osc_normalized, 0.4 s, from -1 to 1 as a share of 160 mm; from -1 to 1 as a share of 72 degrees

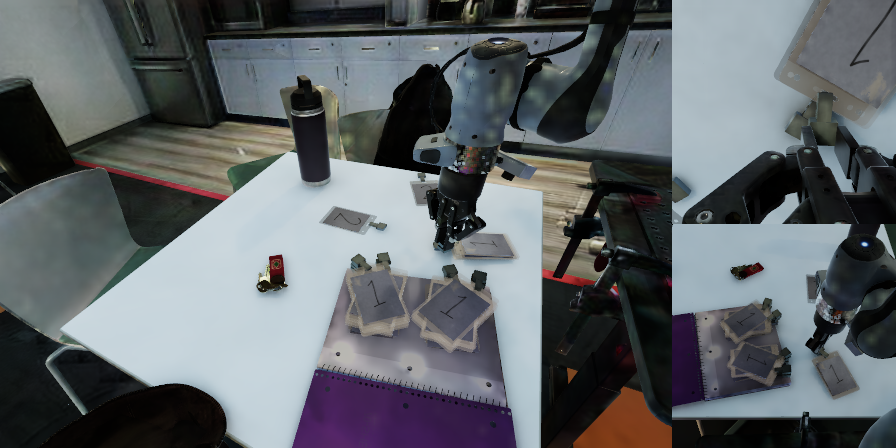R 441 16 31, 7 3 -100, -75 66 -3, 20. Camera 403 541 467, 37 -70 -61, -91 -42 -7

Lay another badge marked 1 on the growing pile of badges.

[-0.003, 0.001, 0.002, 0.000, 0.000, 0.000, 1.00]
